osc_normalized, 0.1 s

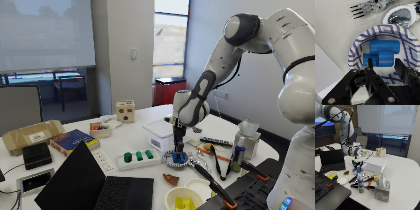R 553 -74 60, -1 0 -100, -85 53 0, 45. Camera -87 588 664, 73 -59 -34, -61 -79 3

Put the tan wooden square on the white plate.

[0.014, -0.057, 0.052, 0.012, -0.011, -0.064, -0.03]
